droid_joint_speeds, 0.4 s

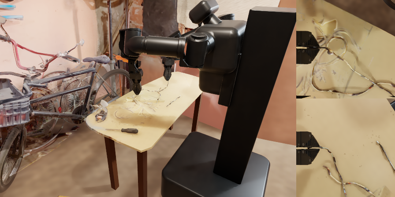R joints -78 -61 102 -91 11 -26 64, 408 -260 55, -6 12 -99, 52 85 7, 3. L joints 82 155 67 -88 84 65 -10, 447 90 72, 1 -5 -100, -92 -39 1, 3. Camera -331 1094 765, 49 -71 -50, -83 -56 0

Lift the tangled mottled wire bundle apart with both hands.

[0.26, 0.00, -0.24, -0.14, -0.44, 1.26, -0.04, 1.00, -0.07, -0.05, -0.32, -0.03, -0.68, -0.45, -0.64, 1.00]
